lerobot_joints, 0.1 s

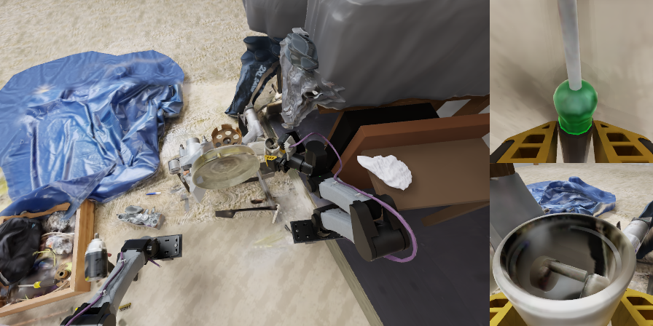R joints 10 61 13 30 -36 -10, 274 -161 340, 65 72 -25, 74 -67 -2, 55. L joints 176 137 55 -5 -15 64, -322 290 30, -7 -25 -96, 92 36 -16, 23. Camera -173 -31 1107, 47 -3 -88, -11 -99 -2
{"right_j1.pos": 10.4, "right_j2.pos": 61.1, "right_j3.pos": 12.8, "right_j4.pos": 29.9, "right_j5.pos": -36.5, "right_j6.pos": -9.9, "right_grip.pos": 59, "left_j1.pos": 175.9, "left_j2.pos": 137.2, "left_j3.pos": 55.5, "left_j4.pos": -5.4, "left_j5.pos": -15.1, "left_j6.pos": 63.9, "left_grip.pos": 25}

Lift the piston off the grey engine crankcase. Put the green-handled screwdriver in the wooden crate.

{"right_j1.pos": 6.9, "right_j2.pos": 52.1, "right_j3.pos": 16.4, "right_j4.pos": 17.5, "right_j5.pos": -40.0, "right_j6.pos": -11.3, "right_grip.pos": 15, "left_j1.pos": 173.2, "left_j2.pos": 128.2, "left_j3.pos": 53.8, "left_j4.pos": -12.8, "left_j5.pos": -14.6, "left_j6.pos": 60.7, "left_grip.pos": 0}
